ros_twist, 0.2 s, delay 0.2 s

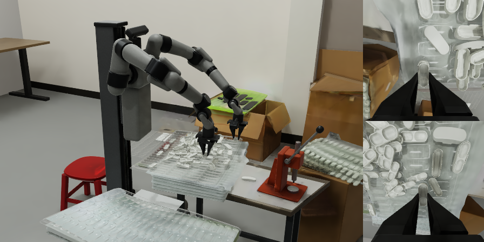R 380 -75 144, -8 -1 -100, 100 4 -8, 18. L 444 259 102, 0 -14 -99, -100 -2 1, 23. Camera 872 -1632 899, -35 87 -34, 93 37 0

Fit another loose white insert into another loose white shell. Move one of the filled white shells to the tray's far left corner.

right_twist: {linear: {x: 0.012, y: 0.010, z: -0.013}, angular: {x: 0.00, y: 0.00, z: 0.00}}
right_gripper: {position: 0.011}
left_twist: {linear: {x: -0.003, y: 0.000, z: -0.012}, angular: {x: 0.00, y: 0.00, z: 0.00}}
left_gripper: {position: 0.015}
